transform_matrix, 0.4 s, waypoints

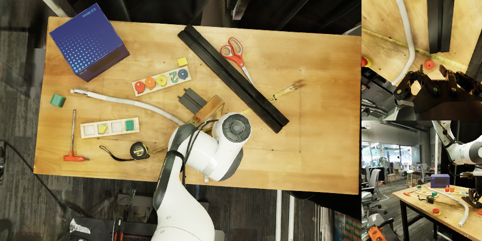R 582 -187 39, -1 -2 -100, 77 -63 0, 54. Camera 547 -51 1023, 6 1 -100, 12 -99 0
matrix: 0.633 0.774 -0.012 0.582 0.774 -0.633 -0.017 -0.187 -0.021 0.002 -1.000 0.039; gripper: 0.054

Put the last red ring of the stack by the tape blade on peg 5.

matrix: 0.710 0.704 -0.004 0.576 0.704 -0.710 0.005 -0.189 0.001 -0.007 -1.000 0.014
